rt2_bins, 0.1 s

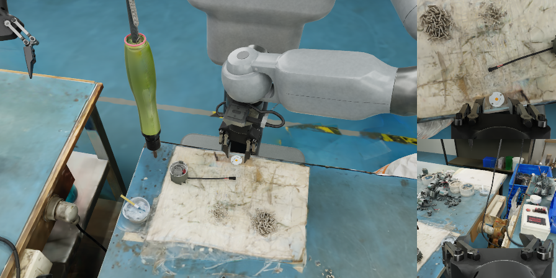R 301 -444 291, 76 33 -57, 40 -92 1, 89. L 215 3 22, 0 0 -100, -16 -99 0, 43. Camera 735 26 782, -59 -11 -80, -18 98 0

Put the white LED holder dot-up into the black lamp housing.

0 128 128 128 128 128 128 0 128 128 127 128 128 128 135
